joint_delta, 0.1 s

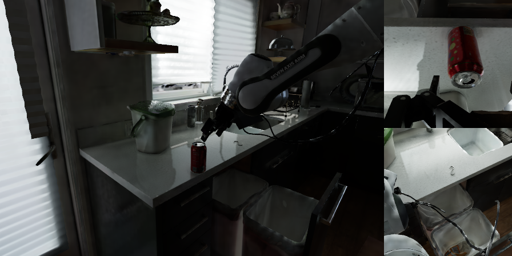R joints 4 -5 5 -133 2 160 -1, 614 103 162, 50 9 -86, -16 99 1, 85. Camera 42 646 427, 75 -60 -28, -62 -79 1

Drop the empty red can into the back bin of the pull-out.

R496528500528479513508500
